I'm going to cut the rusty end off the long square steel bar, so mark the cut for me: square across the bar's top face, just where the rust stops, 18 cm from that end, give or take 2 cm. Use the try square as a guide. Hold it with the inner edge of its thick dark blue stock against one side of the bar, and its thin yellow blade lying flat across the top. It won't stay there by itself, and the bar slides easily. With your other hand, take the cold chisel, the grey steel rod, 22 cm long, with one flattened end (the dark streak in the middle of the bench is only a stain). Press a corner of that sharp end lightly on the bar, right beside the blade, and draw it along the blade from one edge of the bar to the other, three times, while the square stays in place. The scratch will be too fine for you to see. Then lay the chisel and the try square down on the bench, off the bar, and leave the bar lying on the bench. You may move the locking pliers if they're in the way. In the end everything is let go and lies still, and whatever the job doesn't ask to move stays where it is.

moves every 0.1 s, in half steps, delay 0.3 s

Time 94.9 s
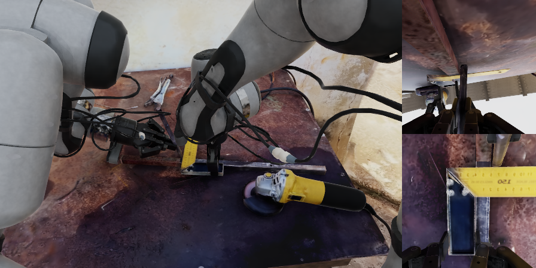C541 R506674411503600499509501600039e550526340 L479661424593537498508485599013e449545353

R506542479493502495490 L494430478
R506542479493502495490 L495436462
R506542479493502495490 L495444446
R506542479493502495490 L495454442
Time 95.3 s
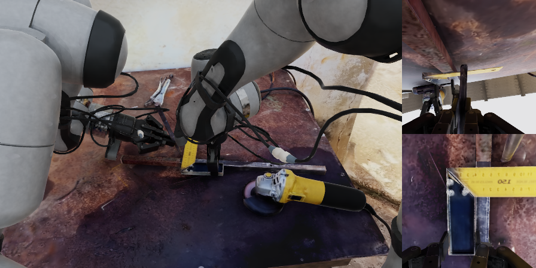C541 R506674411503600499509501600039e550526340 L478658426593537500506484599013e448544353

R506542479493502495490 L498464436
R506542479493502495490 L500470439500506500490
R506542479493502495490 L500474439502508500490
R506542479493502495490 L499476443504508501490
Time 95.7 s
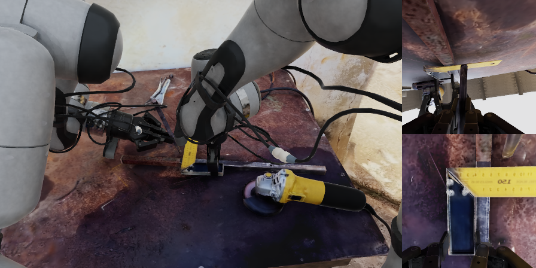C541 R506674411503600499509501600039e550526340 L477656424593536501505485599013e447542351

R506542479493502495490 L498478449504508501490
R506542479493502495490 L499476455504506501490
R506542479493502495490 L500478459504506501490
R506542479493502495490 L500482461504506501490
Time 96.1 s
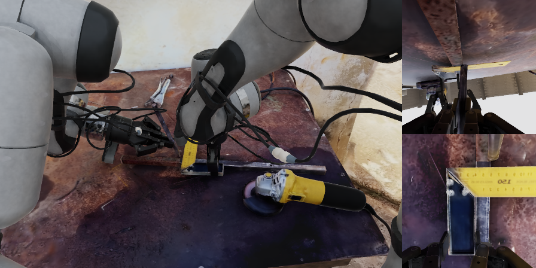C541 R506674411503600499509501600039e550526340 L477657421593536500505486599013e447542351

R506542479493502495490 L502484462504506501490
R506542479493502495490 L502486462504506501490
R506542479493502495490 L501486464504506501490
R506542479493502495490 L501486464502506500490
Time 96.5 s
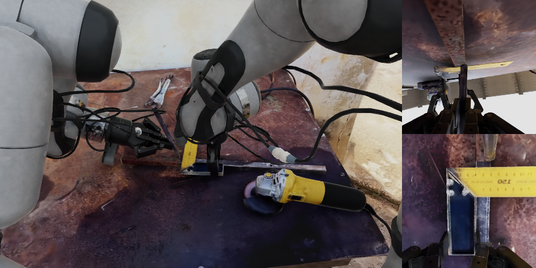C541 R506674411503600499509501600039e550526340 L477657420593536501505486599013e447542351

R506542479493502495490 L501486464502506500490
R506542479493502495490 L501486464502506500490e490474480
R506542479493502495490 L501486464502506500490
R506542479493502495490 L501486465502506502490
R506542479493502495490 L499486475
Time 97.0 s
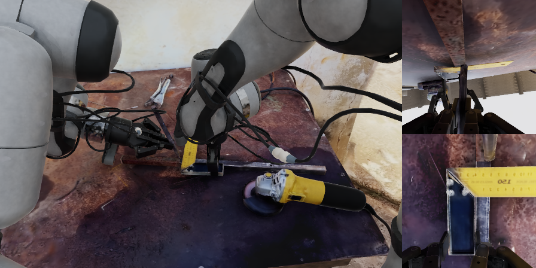C541 R506674411503600499509501600039e550526340 L477657419593536500506485599013e447541350

R506542479493502495490 L500486490
R506542479493502495490 L502486500
R506542479493502495490 L501488506
R506542479493502495490 L500494508
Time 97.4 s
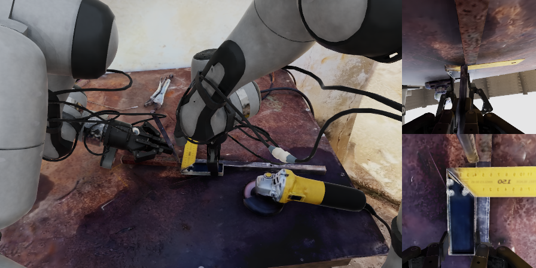C541 R506674411503600499509501600039e550526340 L477657415593537498508485599013e447539348

R506542479493502495490 L499500506
R506542479493502495490 L499502504
R506542479493502495490 L499504504
R506542479493502495490 L499504504
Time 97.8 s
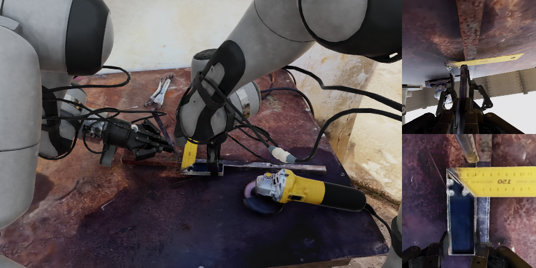C541 R506674411503600499509501600039e550526340 L478655415593537498508484598013e446538347

R506542479493502495490 L498504508
R506542479493502495490 L500504512
R506542479493502495490 L499504514
R506542479493502495490 L501506515
R506542479493502495490 L501508515
R506542479493502495490 L504512513
R506542479493502495490 L504514513
R506542479493502495490 L504514513
R506542479493502495490 L502514513
R506542479493502495490 L502516513
R506542479493502495490 L500516512
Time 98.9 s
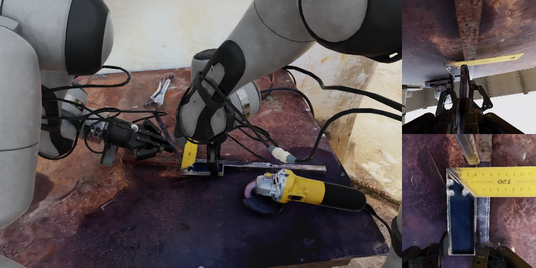C541 R506674411503600499509501600039e550526340 L478655415593537498508484598013e446538347

R506542479493502495490 L502518513
R506542479493502495490 L501518515
R506542479493502495490 L501516515
R506542479493502495490 L501514516
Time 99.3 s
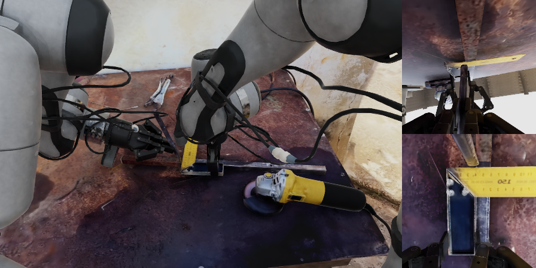C541 R506674411503600499509501600039e550526340 L479656415593537498509484598013e446538347

R506542479493502495490 L501514516
R506542479493502495490 L501512516
R506542479493502495490 L499512516
R506542479493502495490 L501510516
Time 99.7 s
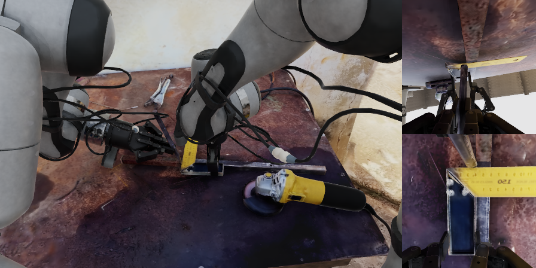C541 R506674411503600499509501600039e550526340 L479657415593537498509485598013e446538348

R506542479493502495490 L501508515
R506542479493500495490 L502506513
R505542476493500495490 L502504511
R505542475491500494490 L500504508
R505542475491502494490 L501504506
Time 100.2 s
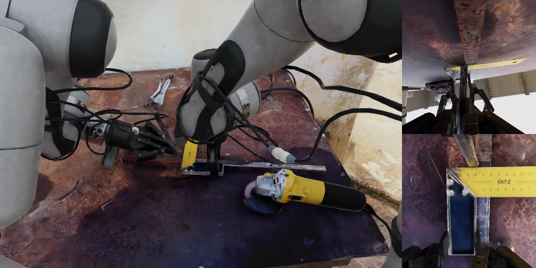C541 R506674411503600499509501600039e550526340 L479657416593537497509485598013e447539349

R506542473491502494490 L499504506
R506542473491500494490 L499504504
R506542473491500494490 L499504504
R506542473491500494490 L499504504
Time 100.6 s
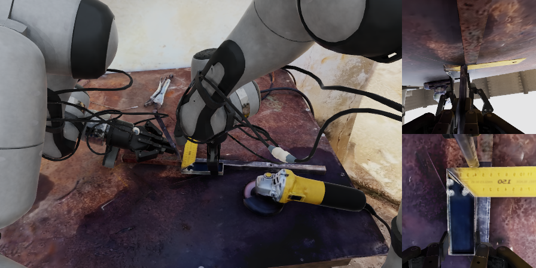C541 R506674412503600499510501600039e550527340 L479657416593536498508485598013e447540349

R506542473491500494490 L498500502
R506542473493500495490 L498494502
R506542473493502495490 L495490503
R506542473493504495490 L495486507
R506542473493504495490 L494486511
R506542473493506495490 L493486515
R506542473491504496490 L494488511
R506542473491504496490 L496492501
R506542473491504496490 L499494496
R506542473491504496490 L500496492
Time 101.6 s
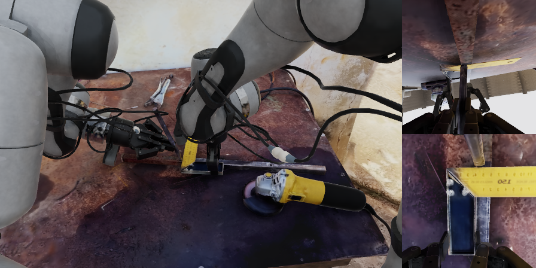C541 R506674412503600499511501599039e550527340 L478657419593537499508484598013e447540350

R506542473491504496490 L502496490
R506542473491504496490 L502498488
R506542473491504496490 L503500486
R506542473491504496490 L503502486
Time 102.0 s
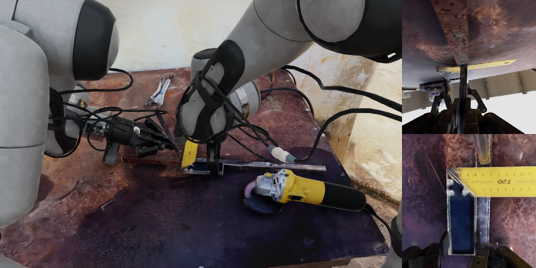C541 R506674412503600499511501599039e550527340 L479657420593536499507483598013e447541350

R506542473491504496490 L503502486
R506542473491504496490 L503504486
R506542473491504496490 L503506484
R506542473491504496490 L503506484
R506542473491504496490 L503506484
R506542473491504496490 L501506484
R506542473491504496490 L501506484
R506542473491504496490 L501506484
R506542473491504496490 L501506484
R506542473491504496490 L501506484
R506542473491504496490 L501506484
R506542473491504496490 L501506484
R506542473491504496490 L499506485
R506542473491504496490 L498506487
R506542473491504496490 L498506487
